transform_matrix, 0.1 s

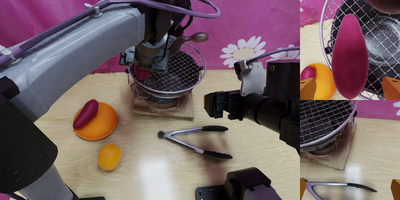R 214 -208 215, 76 7 -65, 9 -100 0, 92. L 330 7 232, 51 2 -86, -16 -98 -12, 71. Camera -49 44 585, 58 -10 -81, -9 -99 6
right matrix: 0.643 0.089 0.761 0.214 0.060 -0.996 0.066 -0.208 0.764 0.003 -0.645 0.215; gripper: 0.092
left matrix: 0.845 -0.163 0.510 0.330 -0.203 -0.979 0.024 0.007 0.495 -0.123 -0.860 0.232; gripper: 0.071

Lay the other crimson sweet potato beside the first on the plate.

right matrix: 0.642 0.088 0.762 0.214 0.059 -0.996 0.065 -0.208 0.764 0.003 -0.645 0.216; gripper: 0.093
left matrix: 0.841 -0.187 0.508 0.344 -0.215 -0.977 -0.004 0.004 0.497 -0.106 -0.861 0.207; gripper: 0.072
